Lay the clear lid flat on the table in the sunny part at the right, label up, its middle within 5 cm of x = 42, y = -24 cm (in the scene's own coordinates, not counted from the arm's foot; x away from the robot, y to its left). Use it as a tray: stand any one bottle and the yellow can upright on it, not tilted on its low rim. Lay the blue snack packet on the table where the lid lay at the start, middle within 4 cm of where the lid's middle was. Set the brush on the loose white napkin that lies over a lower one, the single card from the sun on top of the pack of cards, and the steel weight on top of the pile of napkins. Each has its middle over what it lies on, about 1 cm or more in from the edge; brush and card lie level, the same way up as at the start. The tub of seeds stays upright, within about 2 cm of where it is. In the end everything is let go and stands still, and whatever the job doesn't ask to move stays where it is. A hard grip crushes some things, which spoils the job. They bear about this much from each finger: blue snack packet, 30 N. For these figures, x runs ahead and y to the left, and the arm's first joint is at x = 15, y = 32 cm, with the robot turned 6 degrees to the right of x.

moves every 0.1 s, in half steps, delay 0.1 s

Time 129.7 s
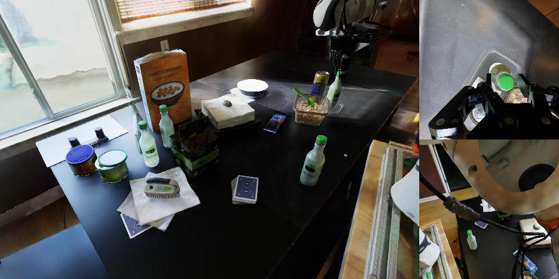C536 R636593481526596496485500401044e604466385

hold
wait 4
R492470502
R485442502
R473404502
R468374499
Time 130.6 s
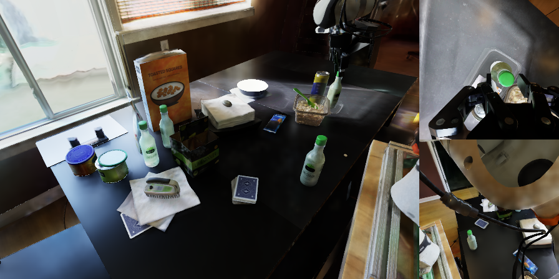C536 R634588482525597498486502401044e604463382

R467354496
R471346498496500495500
R488390497494502494500
R499436497495502492500
R514478497494504491500
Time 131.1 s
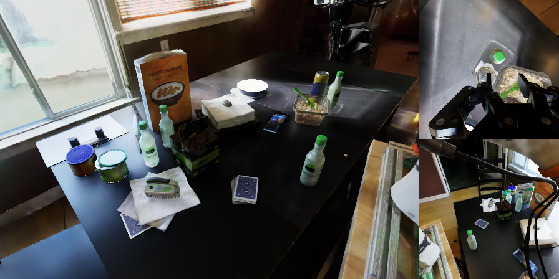C536 R626564482522598499487502401044e605455373

R519500500495502490500
R519504500495502490500
R518504502495502490500
R514504504496504491500
R507500507499504494500
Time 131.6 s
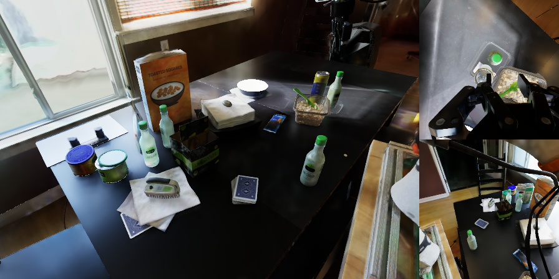C536 R628564481525597496487499401044e605455373

R504498509
R500498507
R501498503
hold
hold
